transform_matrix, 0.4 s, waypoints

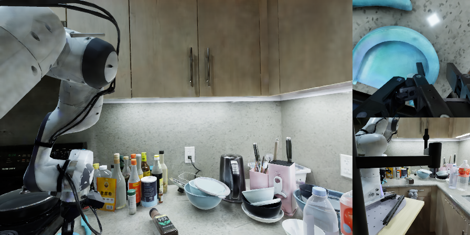R 401 308 21, -18 8 -98, -56 -83 3, 34. Camera -2 -307 477, 92 39 0, 39 -92 -2
matrix: 0.807 -0.563 -0.179 0.401 -0.558 -0.826 0.082 0.308 -0.194 0.034 -0.980 0.021; gripper: 0.034

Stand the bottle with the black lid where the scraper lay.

matrix: 0.766 -0.619 -0.171 0.419 -0.621 -0.782 0.050 0.291 -0.165 0.067 -0.984 0.074
